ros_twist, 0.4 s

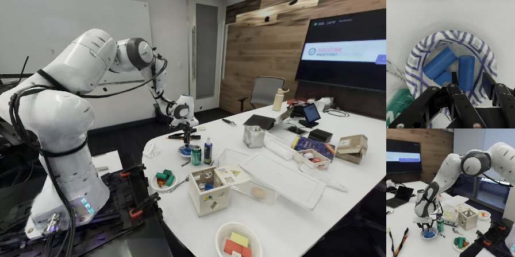R 571 303 70, -2 0 -100, 65 76 -1, 39. Camera 126 -511 649, 46 77 -44, 86 -52 0

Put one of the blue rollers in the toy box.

twist: {linear: {x: -0.002, y: -0.001, z: -0.038}, angular: {x: 0.00, y: 0.00, z: 0.00}}
gripper: {position: 0.039}
